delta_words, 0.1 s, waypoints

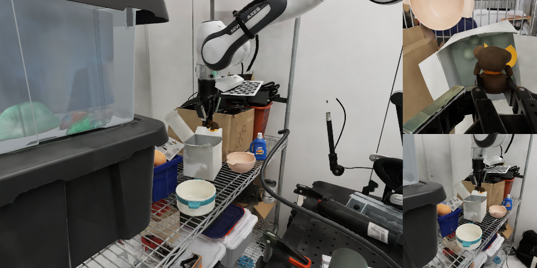R 23 235 884, -1 99 14, -56 11 -82, 28. Camera 453, 0 30 95, 100 0 0

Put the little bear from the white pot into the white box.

R left 14 down 17 away 54 tipaway 1 ccw 12 tipright 1 close 27
